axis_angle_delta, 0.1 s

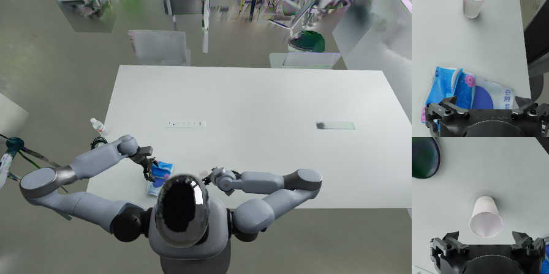R 278 -67 127, 33 30 -89, -68 74 0, 94. L 279 225 129, -23 -32 -92, -97 2 23, 102. Camera -38 -45 1274, 45 -2 -90, 0 -100 2

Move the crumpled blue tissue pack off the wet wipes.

right position: 0.0 0.0 0.0; gripper: 9.4
left position: 5.1 -0.6 0.4; rotation: 0.68 0.10 -0.72 13.4; gripper: 10.3
